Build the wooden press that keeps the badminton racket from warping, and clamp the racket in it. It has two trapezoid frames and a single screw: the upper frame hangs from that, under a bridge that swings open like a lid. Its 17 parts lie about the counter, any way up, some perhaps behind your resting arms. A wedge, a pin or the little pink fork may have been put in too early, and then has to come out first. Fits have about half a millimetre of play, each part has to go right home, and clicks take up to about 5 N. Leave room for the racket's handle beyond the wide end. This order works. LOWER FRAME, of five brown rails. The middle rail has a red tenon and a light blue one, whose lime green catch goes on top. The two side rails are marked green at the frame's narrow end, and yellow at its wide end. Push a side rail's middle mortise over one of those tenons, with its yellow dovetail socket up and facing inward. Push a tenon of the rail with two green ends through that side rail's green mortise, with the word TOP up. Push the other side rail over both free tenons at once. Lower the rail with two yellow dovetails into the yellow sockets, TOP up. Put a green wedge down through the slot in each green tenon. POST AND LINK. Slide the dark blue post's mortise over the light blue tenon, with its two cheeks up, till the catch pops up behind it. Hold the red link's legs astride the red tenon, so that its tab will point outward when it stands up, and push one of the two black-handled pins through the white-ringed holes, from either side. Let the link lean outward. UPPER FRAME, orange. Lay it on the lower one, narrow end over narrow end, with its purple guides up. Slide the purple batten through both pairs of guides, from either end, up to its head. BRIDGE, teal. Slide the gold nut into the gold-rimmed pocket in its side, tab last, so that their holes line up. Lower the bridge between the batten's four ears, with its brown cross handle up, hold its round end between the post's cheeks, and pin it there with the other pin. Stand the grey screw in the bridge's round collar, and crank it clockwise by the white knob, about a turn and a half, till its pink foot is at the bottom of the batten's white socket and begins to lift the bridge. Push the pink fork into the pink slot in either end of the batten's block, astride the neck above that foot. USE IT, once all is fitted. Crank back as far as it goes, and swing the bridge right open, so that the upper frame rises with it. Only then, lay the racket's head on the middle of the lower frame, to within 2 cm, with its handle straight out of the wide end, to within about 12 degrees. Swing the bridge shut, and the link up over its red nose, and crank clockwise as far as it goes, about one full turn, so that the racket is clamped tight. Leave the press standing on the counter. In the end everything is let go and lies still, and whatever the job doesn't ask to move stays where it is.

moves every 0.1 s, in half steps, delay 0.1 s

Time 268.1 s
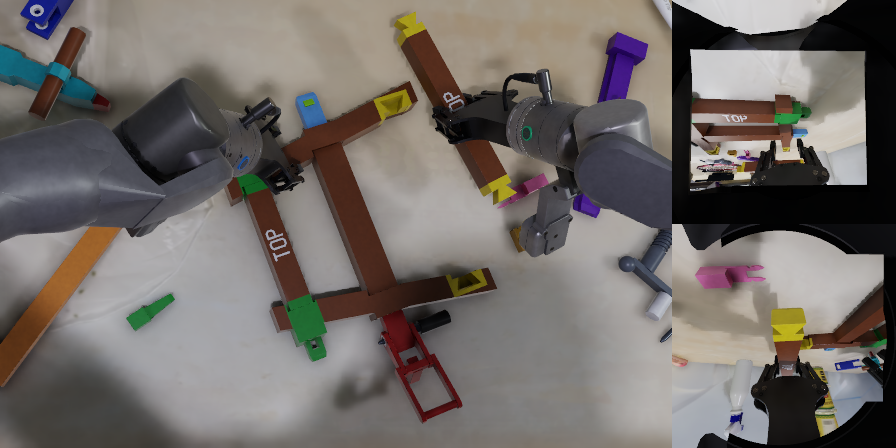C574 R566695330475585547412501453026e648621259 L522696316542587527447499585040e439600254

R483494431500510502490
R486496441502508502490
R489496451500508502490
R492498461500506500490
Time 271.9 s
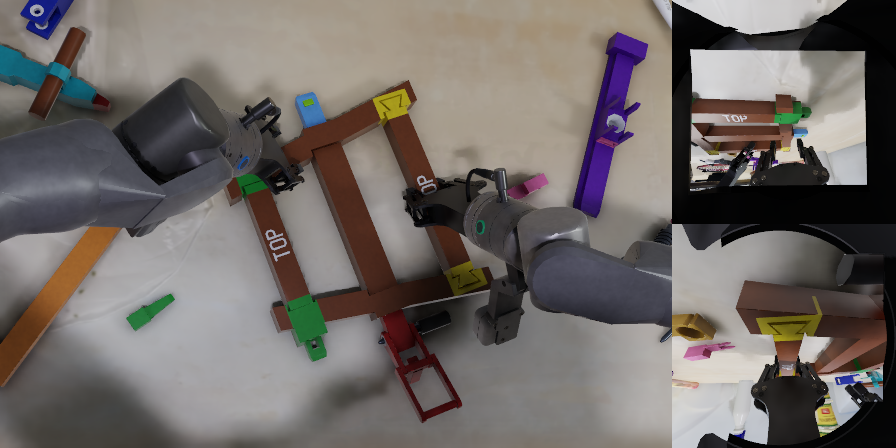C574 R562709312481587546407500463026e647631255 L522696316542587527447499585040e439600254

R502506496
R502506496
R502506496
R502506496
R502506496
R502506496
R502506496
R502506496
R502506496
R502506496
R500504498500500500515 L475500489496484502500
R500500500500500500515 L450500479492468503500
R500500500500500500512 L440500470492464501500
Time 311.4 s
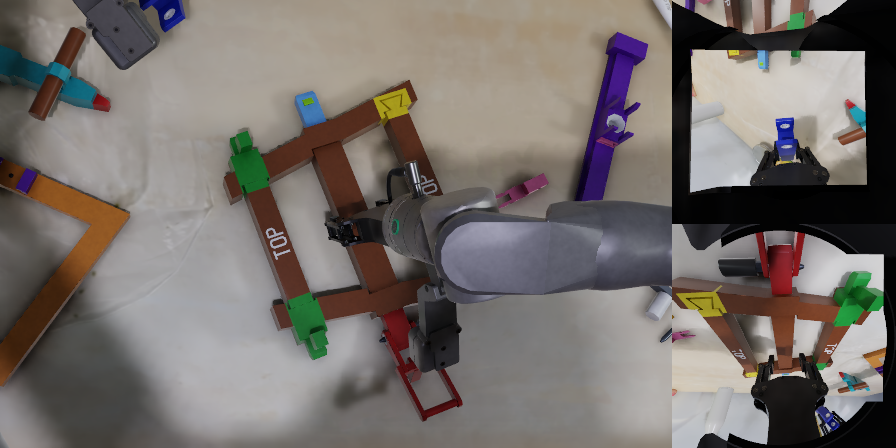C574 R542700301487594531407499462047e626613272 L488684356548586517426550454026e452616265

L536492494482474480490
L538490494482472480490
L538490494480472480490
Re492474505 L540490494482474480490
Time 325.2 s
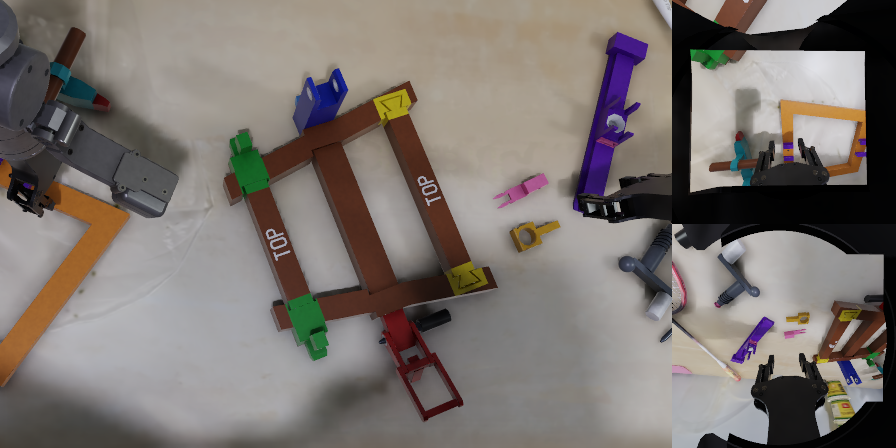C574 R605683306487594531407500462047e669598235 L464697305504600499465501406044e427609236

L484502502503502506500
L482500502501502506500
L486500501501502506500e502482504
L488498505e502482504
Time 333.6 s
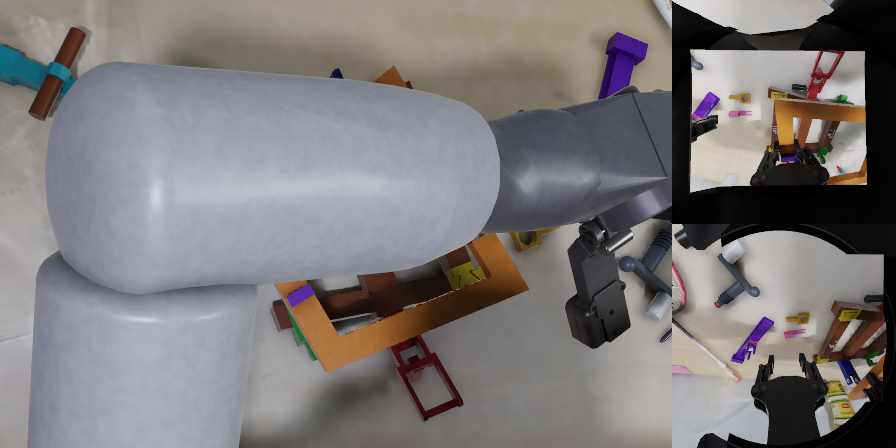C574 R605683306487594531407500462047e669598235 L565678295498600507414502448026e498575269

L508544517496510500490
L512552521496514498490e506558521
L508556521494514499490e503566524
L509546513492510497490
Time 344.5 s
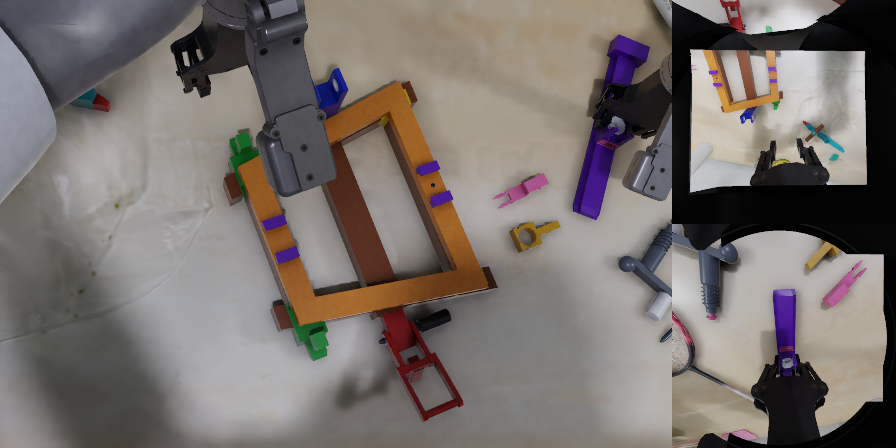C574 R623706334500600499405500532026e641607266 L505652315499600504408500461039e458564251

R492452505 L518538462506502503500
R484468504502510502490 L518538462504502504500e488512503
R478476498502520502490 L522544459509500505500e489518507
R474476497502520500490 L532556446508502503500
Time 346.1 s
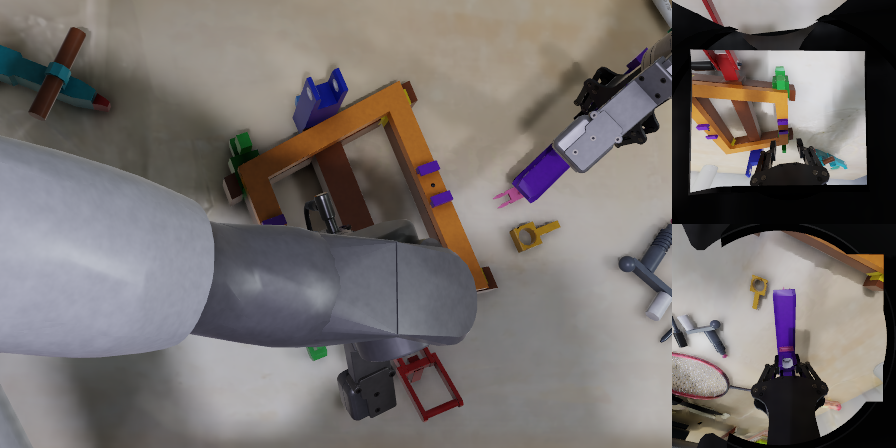C574 R607693328500600499432501574026e643596264 L523686287488595529408500461039e468574264

R476486499502516500490e486472503 L522540459504504504500e542540532
R474482497504520498490 L509520475e512528515
R461480490502532500490 L503506490
R454486487500534502490 L502500496
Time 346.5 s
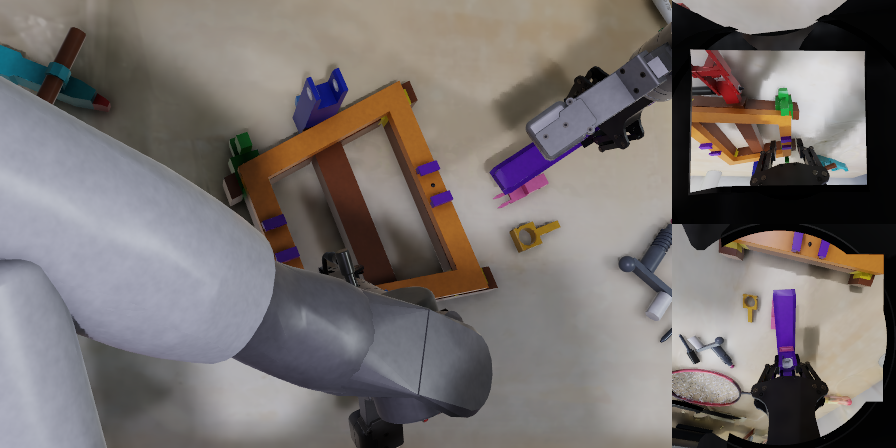C574 R602691326501600500446501584026e641593265 L526692281486594532407499462039e475579269

R459492490502528502490
R474496497502516500490e485484506
R482506500e483486506
R494512505
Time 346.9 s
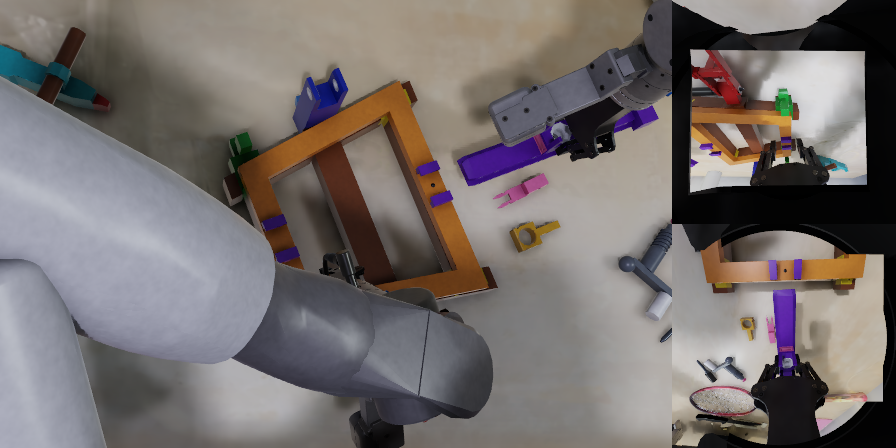C574 R595691324500600499461501592026e639592266 L527692281486594532407499462039e475579270

R496514502
R494512503 Le492510503
R494510503500502502490 Le492510503
R496510504
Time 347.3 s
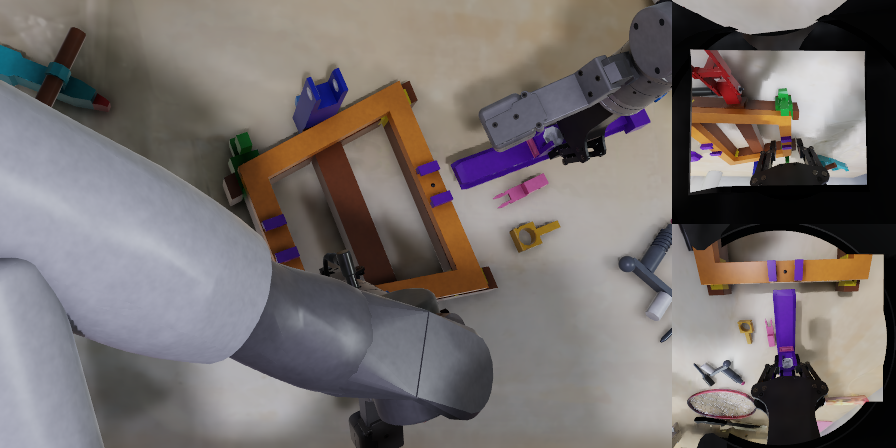C574 R595694323500600499461501592026e638592266 L527692281486594532407499463039e475580270

R494510505
R494508505
R494504505
R496498504
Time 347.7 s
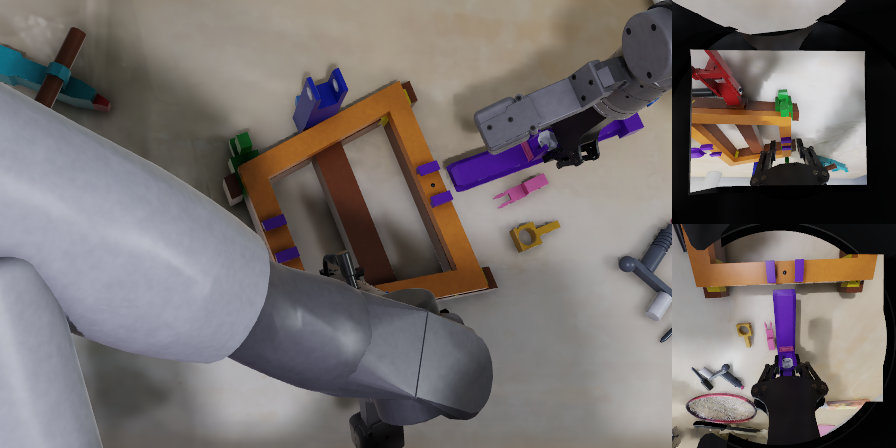C574 R594696323500600499462501592026e637593267 L527692281487594532407499462039e474580270

R496496504e494490501
R496496504
R499494506
R497494506
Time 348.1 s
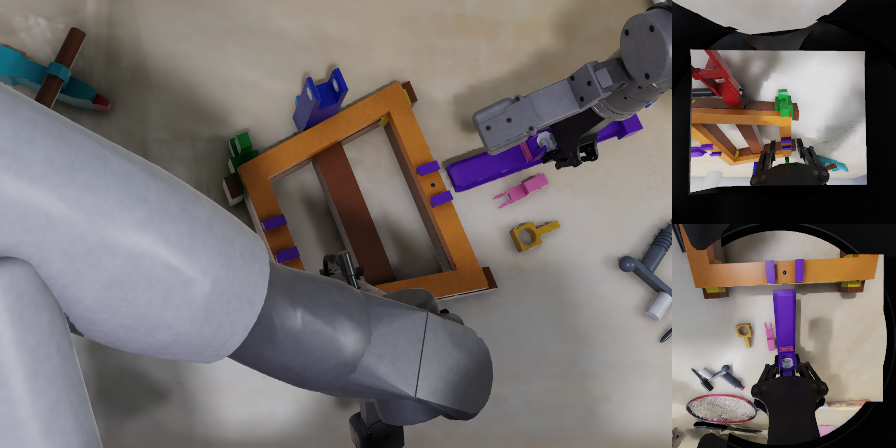C574 R594697323500600499462501593026e637593267 L527692281486594532407499462039e474581270

R498496504
hold
hold
hold
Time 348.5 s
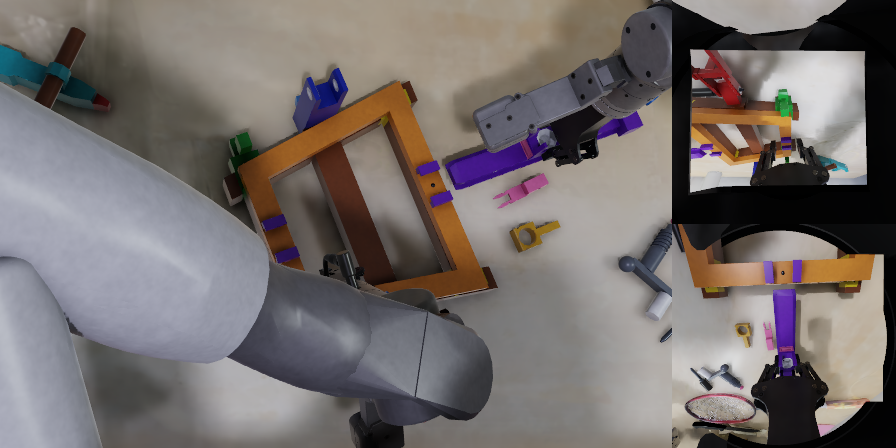C574 R594696324500600500462500592026e637593267 L527692281486594532407499462039e474581270

hold
L498516502
L498530504
L496534504
L498520502
L498516502
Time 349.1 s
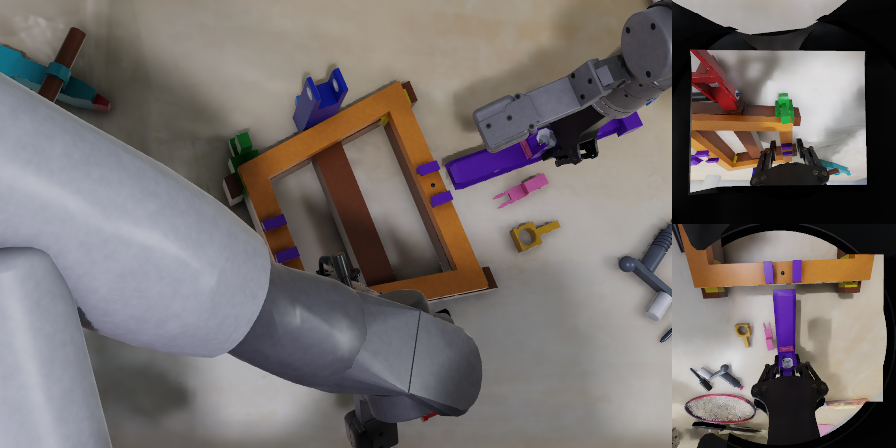C574 R594696324500600500462500592026e637593267 L526697281487594532407499462039e475584271

L499516506e495522507
L498518504e493526507
L498518502
L500516502
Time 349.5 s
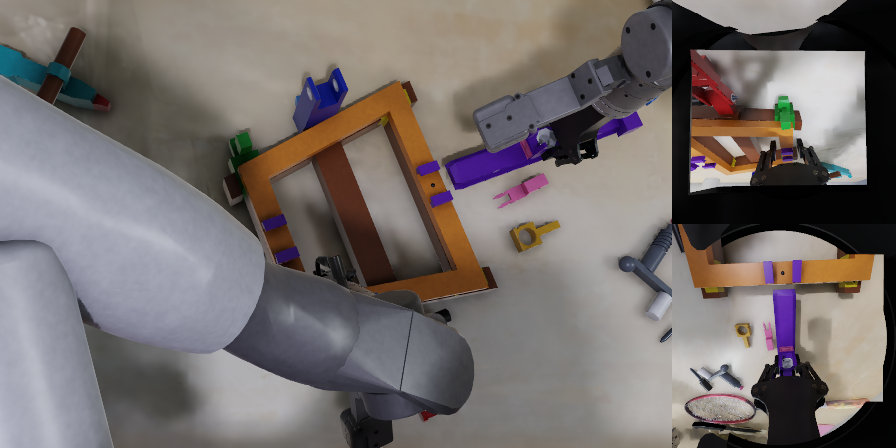C574 R594696324500600500462500592026e637593267 L526700281487594532407499463039e475587272

L498516504
L498512504
L498506502500498500475
L500502502500498500475e494510501
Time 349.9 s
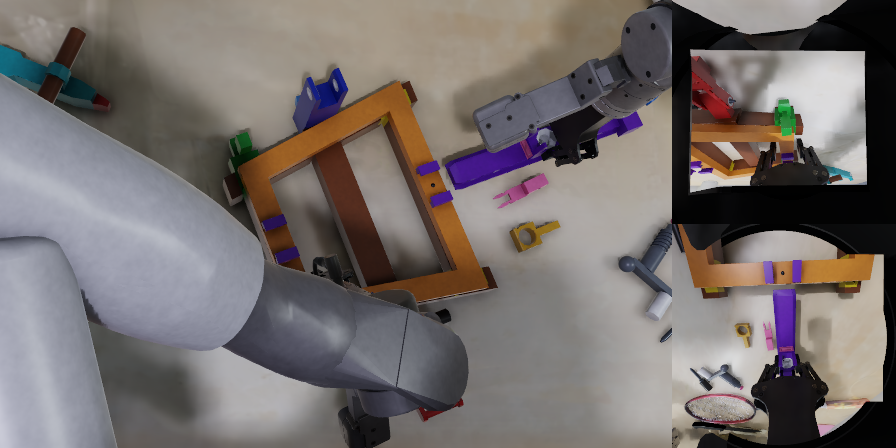C574 R594696324500600500462500592026e637593267 L526702282486594532407499462036e475589273

L500502502500500500483
L500502502500500500489
L500502502500500500489
L500500502500500500489
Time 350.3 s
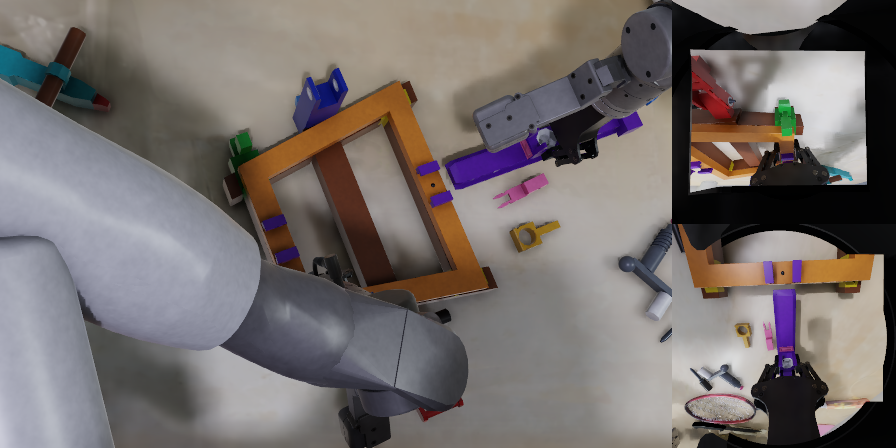C574 R594696324500600500462500592026e637593267 L526702282486594532408499462026e474590273

hold
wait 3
R494502497
R487504493
R485504492
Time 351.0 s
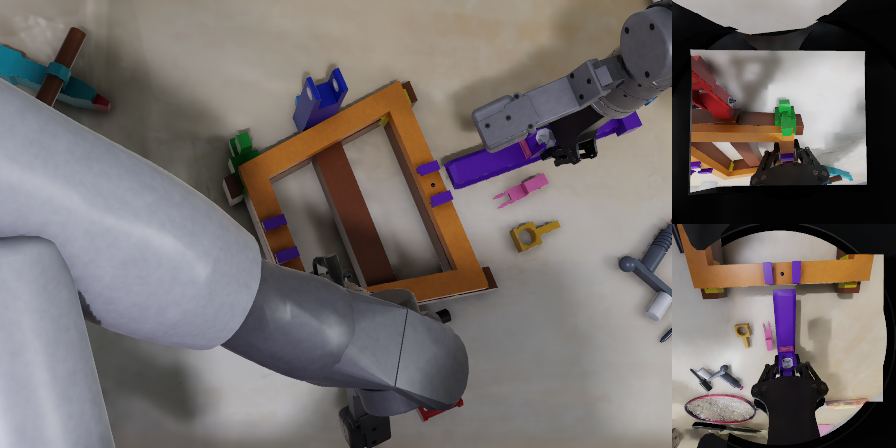C574 R594696324500600500462500593026e637593267 L526702282486594531408499462026e475590273

R487504493
R487504493
R487502493
R466502484
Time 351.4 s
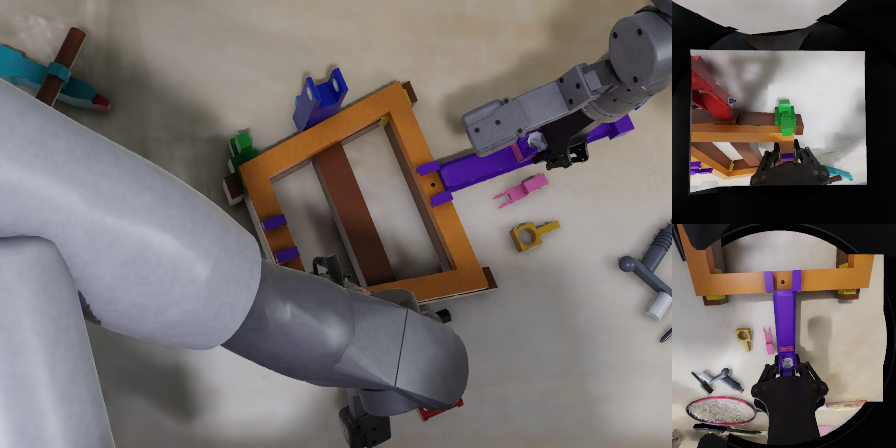C574 R591697323500600500462500592026e635593268 L526702282486594531408499462026e475590273

R443502476
R427500472
R429500471
R431500471
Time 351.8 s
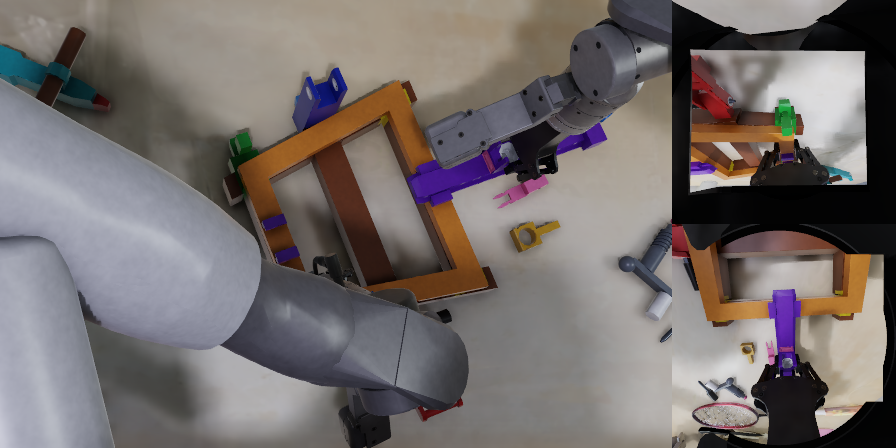C574 R581697319500600500463500593026e632592269 L526702282486594531408499462026e474590273

R428500469
R428500469
R430502469
R458502480
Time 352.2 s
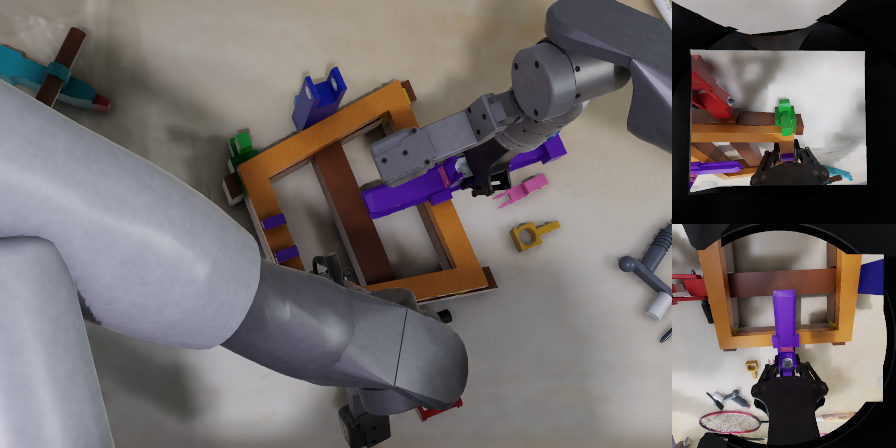C574 R568697313500600500463500593026e626593272 L526702282486594532408499462026e474590273

R462502482
R462502482
R455502479
R474502487
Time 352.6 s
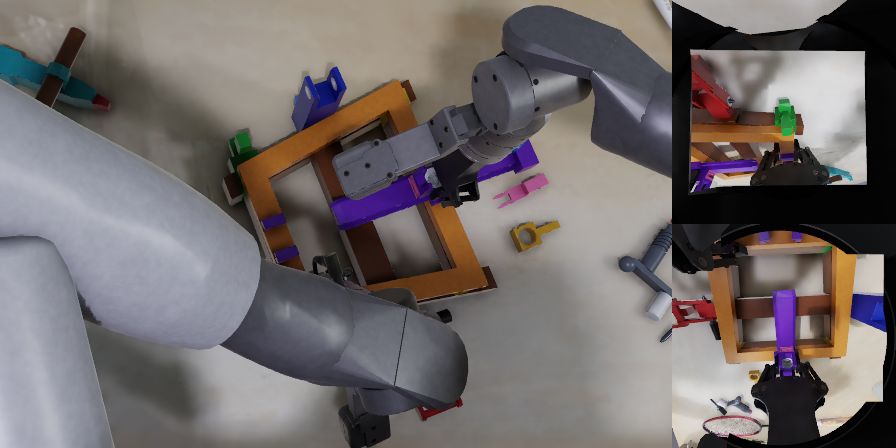C574 R560696310500600500462500593026e621593273 L526702282486594532408499462026e474590273

R479502488
R479502488
R476502486
R481504490
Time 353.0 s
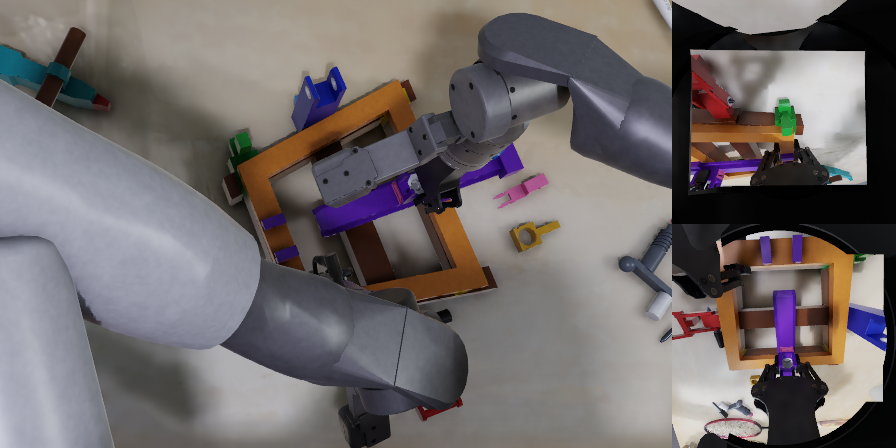C574 R556696308500600500462500593026e619594274 L526702282486594532408499462026e474590273

R485504490
R485502492
R485502492
R485502492
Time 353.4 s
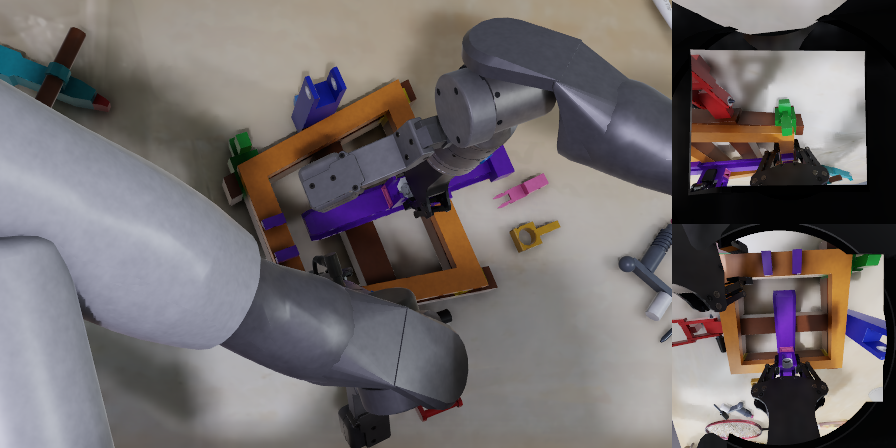C574 R553697307500600500462500592026e617594274 L526702282486594532408499462026e474590273

R487502491
R491502495
R498502496
R498502496
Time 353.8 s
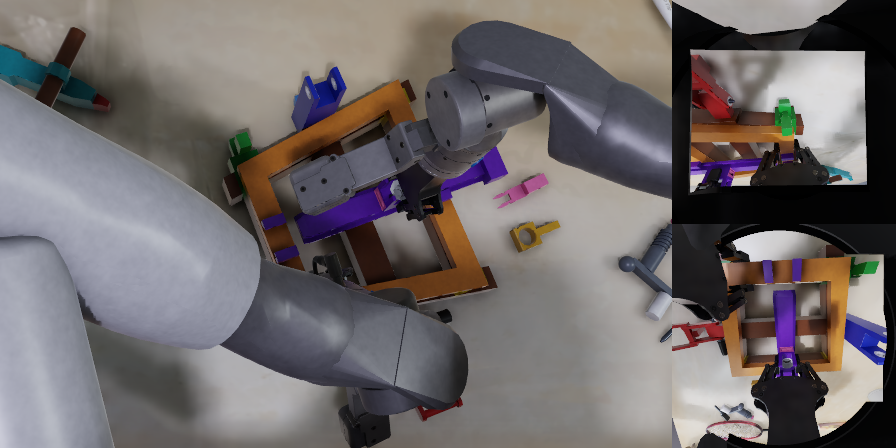C574 R551697307500600500462500592026e615594274 L526702282486594532408499462026e474590273

R498502496
R500502496
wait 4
R494502497
R488500497
R483500496
R483500496
R483500496
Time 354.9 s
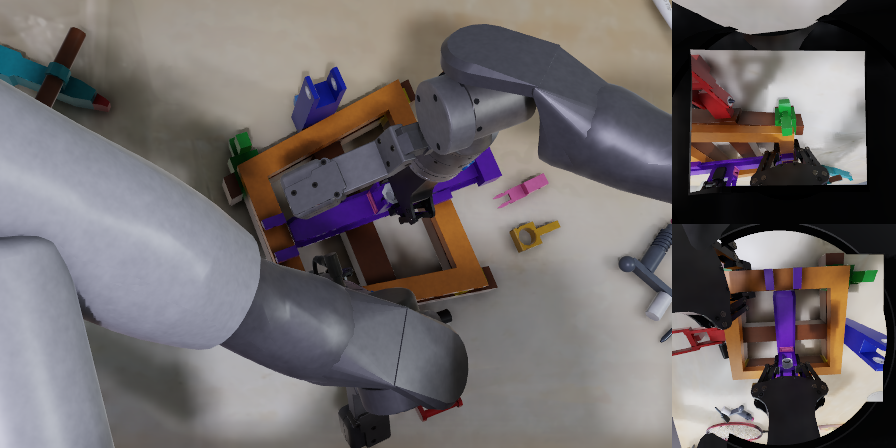C574 R549697306500600500462500592026e614595275 L526702282486594532408499462026e474590273

R481500494
R473498489
R464498486
R466498486
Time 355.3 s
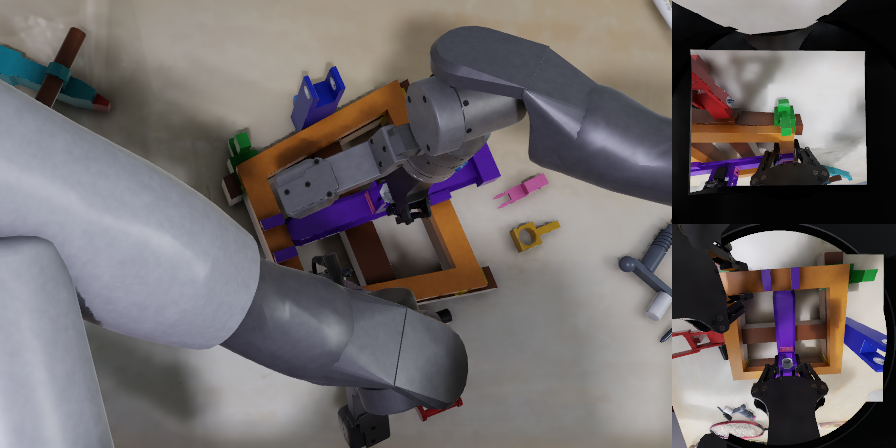C574 R549697306502600501463500593026e613595275 L525702282486594531408499461026e474590273

R464498484 L504500502
R460498480498496504490 L506500501
R455498479498496504490e486518503 L506500501
R457498478497494506490e490518503 L506500501
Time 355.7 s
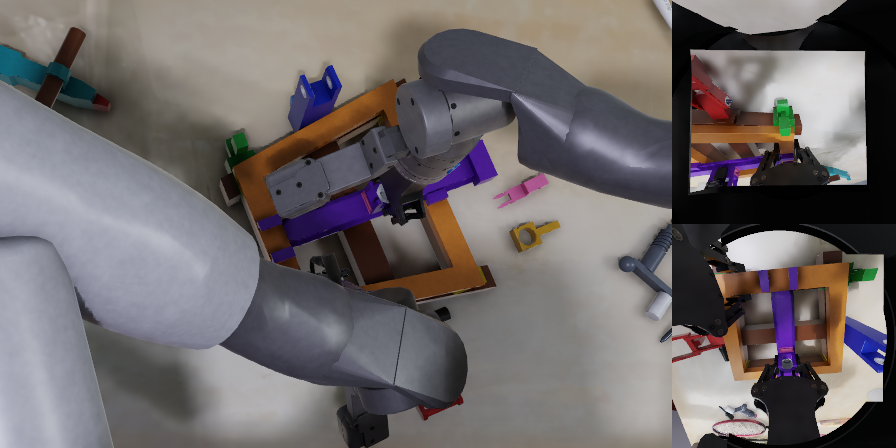C574 R548697306503600502464500593026e611596275 L525702282485594531408498461026e474590273

R500500500500500500490 L510500503
R500500500 L508500503
R508500503 L510500503
R506500503 L510500503
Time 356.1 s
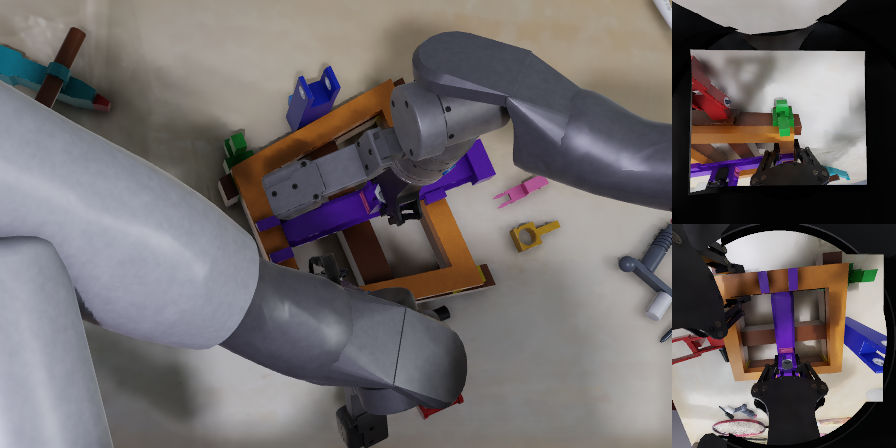C574 R547697306503600502464499593026e611597275 L525702282485594531408498461026e474590273

R506500503 L508500503
R504500502 L508500501
R504500502 L508500501
R509500505 L508500503
R513500507 L506500503
R515500508 L506500501
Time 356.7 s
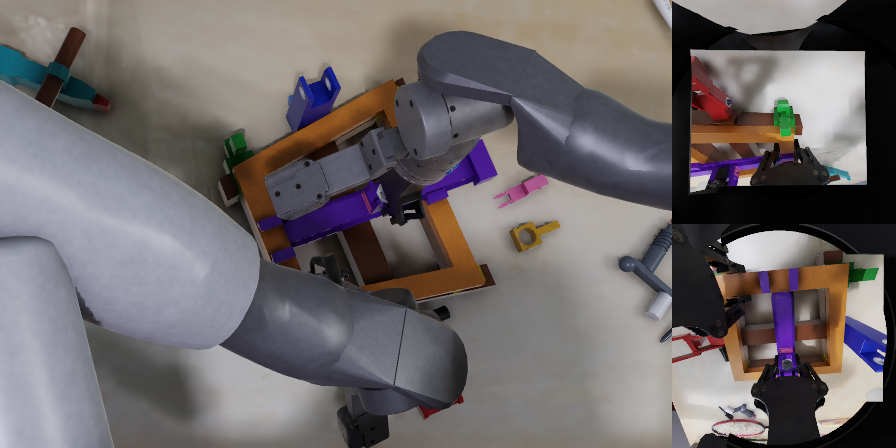C574 R548697306503600502464500593026e612597275 L525702282486594531408499461026e474590273

R511500507
R509500507
R507500505
R507500505
R507500507
R507500507
R507500505
R505500506
R505500506
R505500506
R505500506
R505500506
R505500506
R505500506
R505500506
R505500506
R500498502500498502490
R496498498498498504490
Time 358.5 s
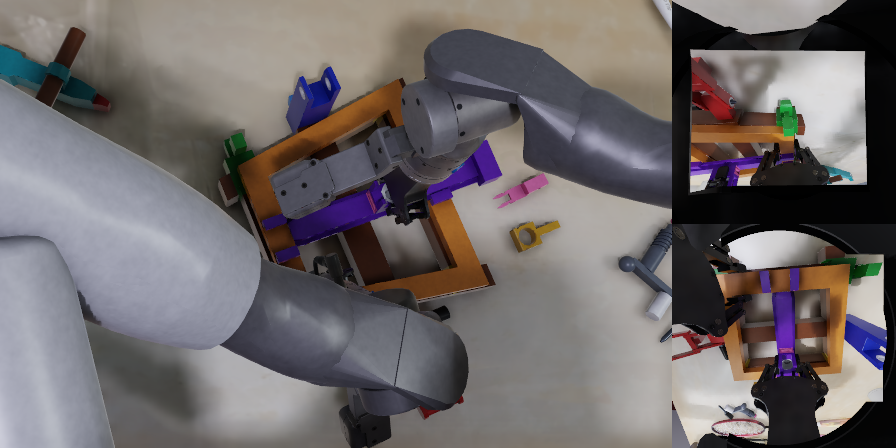C574 R549697306503600501464500593026e613597275 L526702282487594532408500462026e474591273

R491496495
R487496493496498504490
R479496490
R470496487
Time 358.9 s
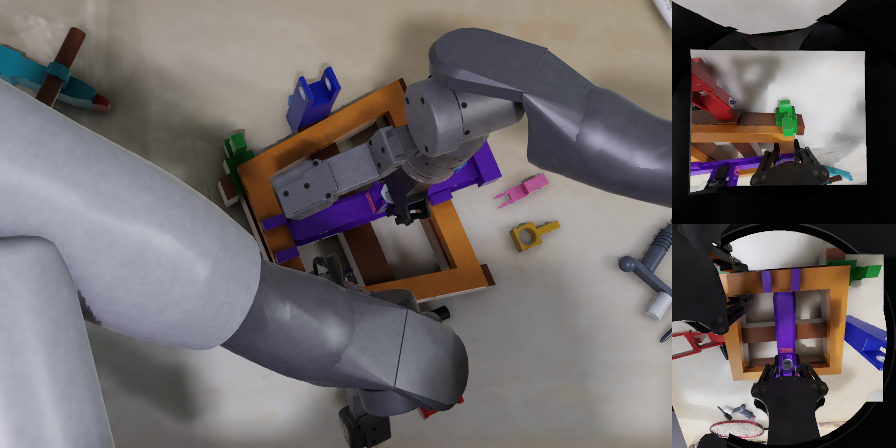C574 R549697306502600500463500593026e613597275 L526702282486594532408499462026e474590273

R472496487
R470496485 L504500502
R466496484 L506500503
R462496482499498506490 L506500503
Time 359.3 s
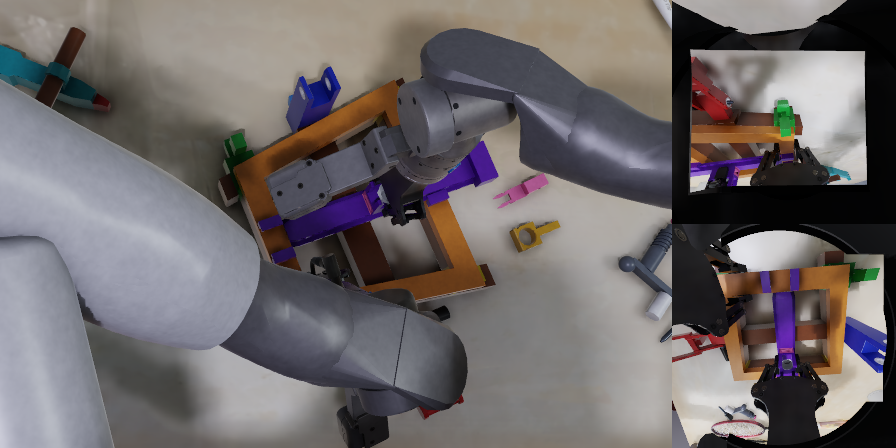C574 R548697305503600501464500593026e612597275 L525702282485594531408498461026e474590273

R466496482497498506490 L508500503
R464496480497496506490 L510500503
R459496478497494506490 L510500503
R455496475497494506490 L510500503
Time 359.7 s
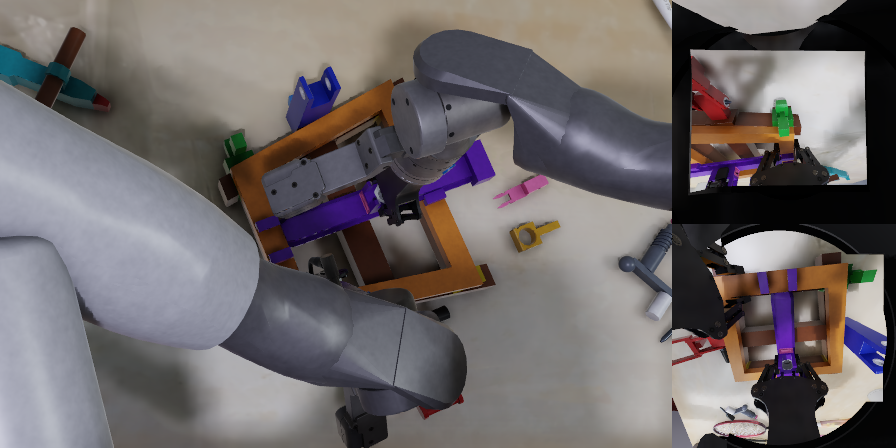C574 R547697306503600501465500594026e611597275 L524702282484594531408498461026e474590273

R455496473497494506490 L513500505
R455496475495494509490 L513500505
R457496474495494509490 L515500504
R459496474495492509490 L515500504502504496490
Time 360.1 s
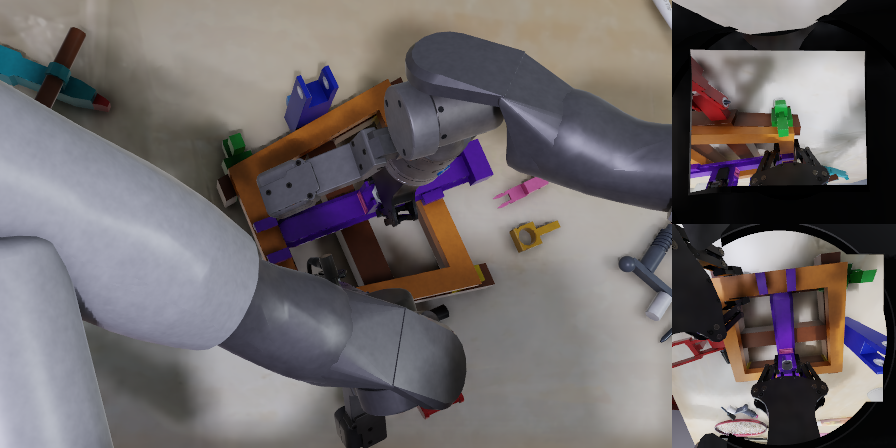C574 R546697305504600502466500594027e610597275 L524702281484594531408497460026e474590273

R459496474495492509490 L515500504502504496490
R459496474495492509490 L515500504502504496490
R459496474495492509490 L515500504502504496490
R459496474495492509490 L515500504502504496490
R461496474495492509490 L515500504502504496490
R461494474495494509490 L515500504502504496490
R461494474495494509490 L515500504502504496490
R461494476495494509490 L515500504502504496490
R461494476495494509490 L515500504502504496490
R461494476497494508490 L515500504502504496490
R461494476497492508490 L515500504502504496490
R463494476495492509490 L515500504502504496490
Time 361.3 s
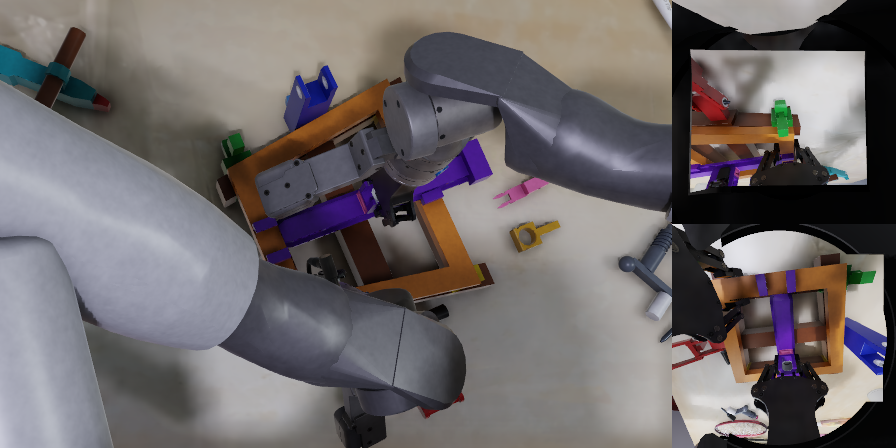C574 R546698305504600502466500594027e610598275 L524702281484594531408497460026e474590273

R463494476495492509490 L515500504502504496490
R463494476495494507490 L517500506502504496490
R465494476495494507490 L517500506502504496490
R465494476495494507490 L517500506502504496490
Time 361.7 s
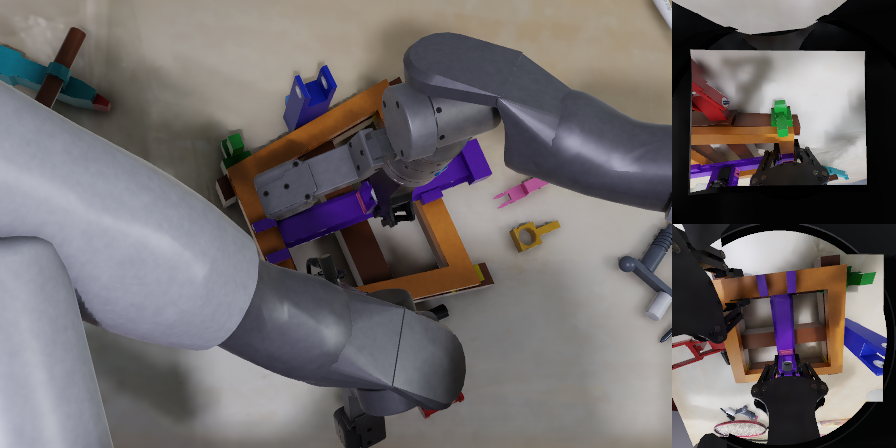C574 R546698305504600502465500594027e610598275 L524702281484594531408497460026e474590273

R465494476495494509490 L517500506502504496490
R465494476495494509490 L517500506502504496490
R465494476495494507490 L517500506502504496490
R465494476495494507490 L517500506502504496490
R465494476495494507490 L517500506502504496490
R465494476497494508490 L517500506501504494490
R465494476497494508490 L517500506501504494490
R500500500500500500490 L517500506502504496490
L517500506504504496490
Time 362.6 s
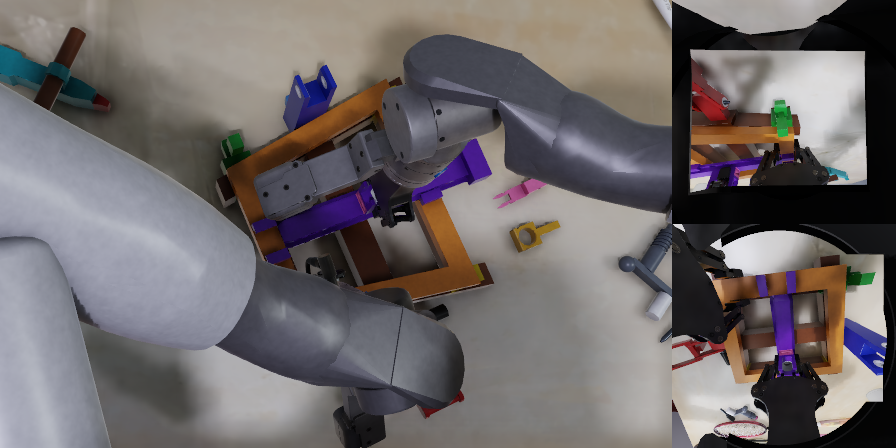C574 R546698305503600502465499594027e610598275 L524702281484594530408497460026e474590273

R506500501 L517500506504504496490
R504500502 L515500504
L513500505
L510500503
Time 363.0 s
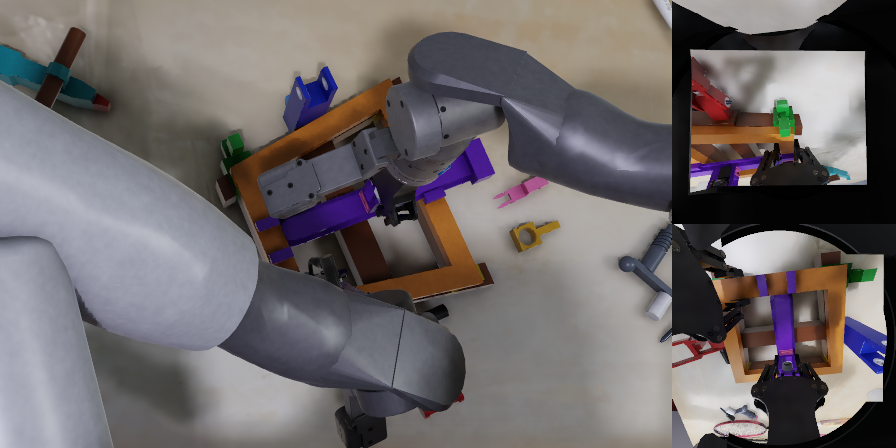C574 R546698306503600502465500594027e610597275 L525702282485594531408498461026e474590273

L510500503
R502498500500498502490 L510500503
R506498501498496504490 L510500503
R506496501497492506490 L508500501
R502494502497488508490 L504500502
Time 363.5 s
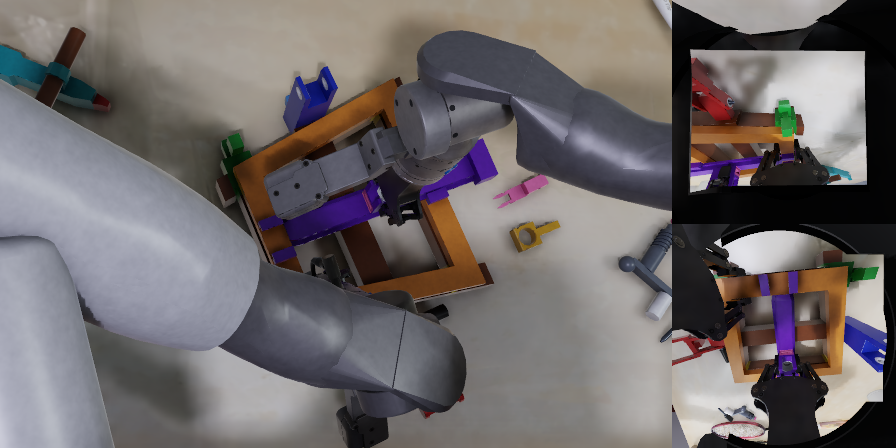C574 R547698306502600501463500593026e612597275 L526702282486594532408499462026e474590273

R500494502499492506490
R496496502
R496496502
R496496502
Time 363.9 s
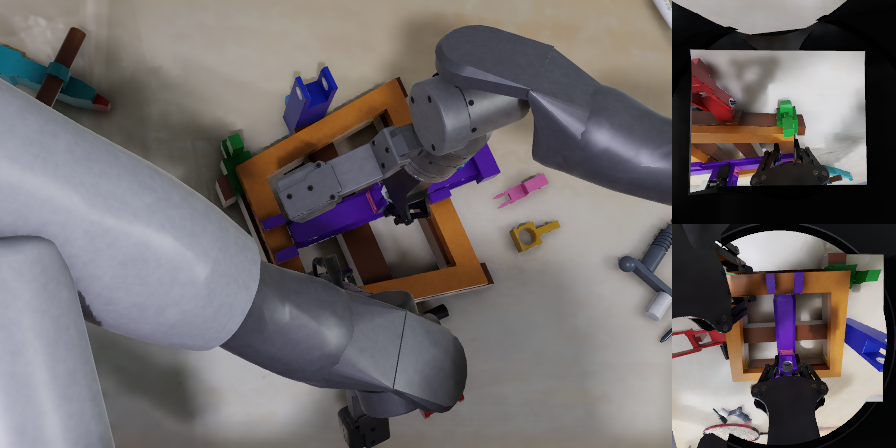C574 R548697306499600500460500591026e614597275 L526702282487594532407500462026e474591273

R496496502
R494496503
R494498503
R496498502
R496498502
R496498502
R496498500
hold
R498498500498500502490
R500498500495502507490
R502498500496502504490
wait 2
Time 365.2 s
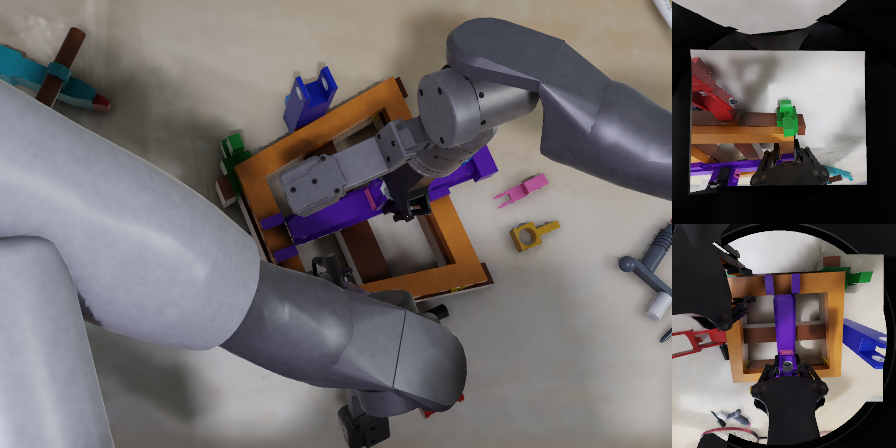C574 R548697306496600498460500592026e616597275 L526702282487594532407500462026e474591273

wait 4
R504502498
R504502496498498498490
R498502496
R493502495
R489502493
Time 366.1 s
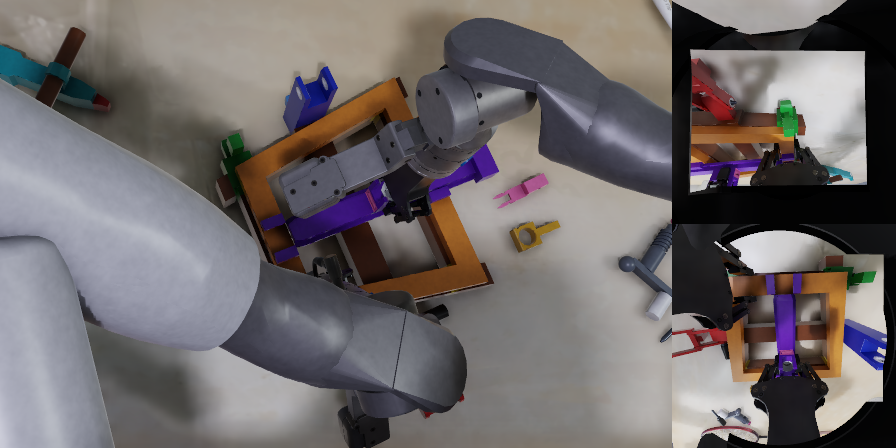C574 R548697306497600498460501591026e615597275 L526702282487594532407500462026e474591273

R487500491
R487500493
R491500495
R493500495
